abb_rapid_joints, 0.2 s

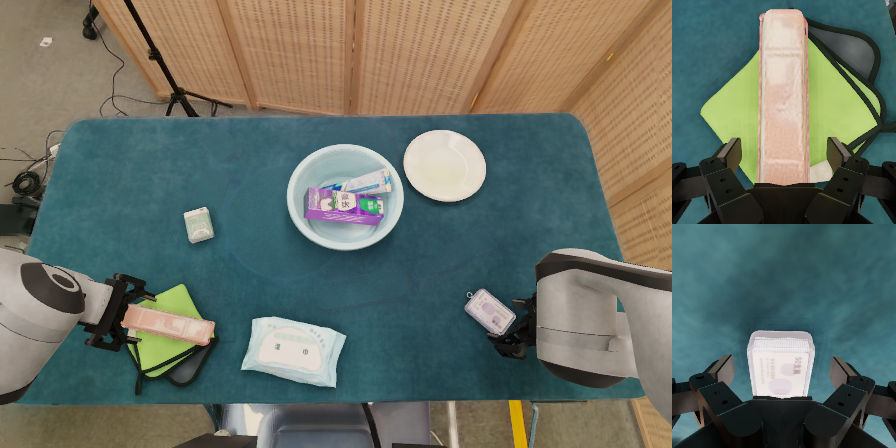R joints -33 10 13 -156 71 161 -5, 353 -370 34, 24 28 -93, -76 65 0, 85. L joints -2 8 28 -154 -36 144 113, 320 378 48, -6 -33 -94, -99 16 0, 75. Camera 226 -29 856, 37 2 -93, 5 -100 0
T_ROB_R: MoveAbsJ [-33.4,10.4,12.6,-156.1,71.2,160.7,-4.6], vmax, fine, tool0;
T_ROB_R: g_MoveTo 84.8;
T_ROB_L: MoveAbsJ [-2.2,8.4,28.3,-154.2,-35.6,144.1,112.6], vmax, fine, tool0;
T_ROB_L: g_MoveTo 75.1;

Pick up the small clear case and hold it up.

T_ROB_R: MoveAbsJ [-33.6,13.2,12.9,-154.6,74.5,161.7,-8.2], vmax, fine, tool0;
T_ROB_R: g_MoveTo 80.6;
T_ROB_L: MoveAbsJ [-2.2,2.2,29.9,-155.5,-27.9,141.7,106.1], vmax, fine, tool0;
T_ROB_L: g_MoveTo 74.9;
